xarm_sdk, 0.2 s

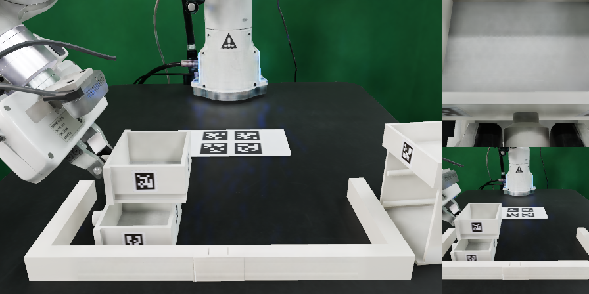R 579 -165 99, 1 63 -78, 100 -1 0, 18. Camera 1018 -33 296, -92 1 -39, 2 100 -2
arm.set_servo_cartesian([579.0, -164.8, 98.6, 179.8, -39.1, 89.5])
arm.set_gripper_position(192)

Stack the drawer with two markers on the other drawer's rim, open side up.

arm.set_servo_cartesian([586.9, -177.5, 90.5, 178.4, -40.5, 92.4])
arm.set_gripper_position(0)
